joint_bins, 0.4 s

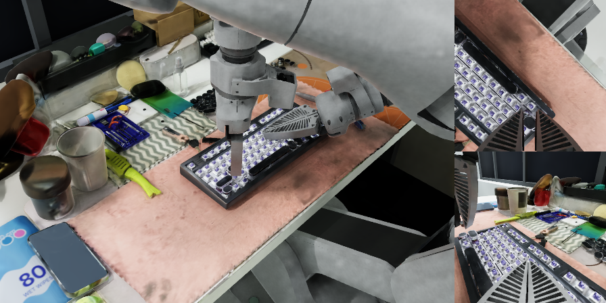R joints -93 -48 -25 -109 30 -6 26, 480 -8 38, 51 80 -33, 85 -53 1, 0. L joints -31 41 133 -121 -21 26 -56, 420 138 75, 0 1 -100, -76 65 0, 16. Camera -95 594 723, 57 -48 -67, -64 -77 0

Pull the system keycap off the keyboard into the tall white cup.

128 128 128 128 128 128 128 0 122 135 129 129 134 121 123 22
